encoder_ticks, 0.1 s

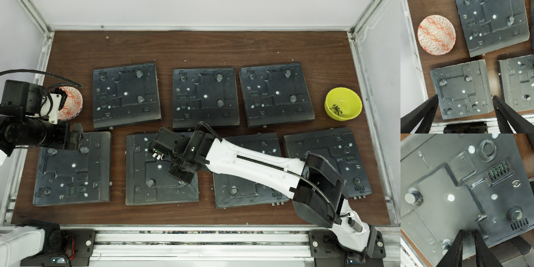R joints 65 132 109 -53 -1 0, 209 59 48, 10 22 -97, 91 -41 0, 17. L joints -8 72 62 -61 0 0, 265 362 162, 32 -4 -95, -13 -99 0, 88. Camera -1 6 861, 36 0 -93, 0 -100 0
2792,3544,3290,1442,2039,2043,17,1955,2863,2748,1356,2045,2049,88

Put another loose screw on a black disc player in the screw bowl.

2792,3548,3300,1431,2040,2044,0,1955,2863,2748,1356,2045,2049,88
